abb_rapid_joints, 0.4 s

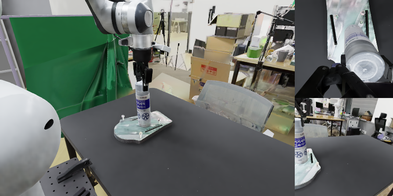R joints 34 15 1 -118 0 131 -136, 478 330 215, -2 -1 -100, -19 -98 2, 58. Camera 79 -248 506, 53 72 -44, 81 -59 0
MoveAbsJ [33.7,15.4,1.0,-117.5,0.1,130.7,-135.5], vmax, fine, tool0;
g_MoveTo 58.4;

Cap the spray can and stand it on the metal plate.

MoveAbsJ [33.7,14.9,1.1,-119.3,0.2,133.1,-135.5], vmax, fine, tool0;
g_MoveTo 18.6;
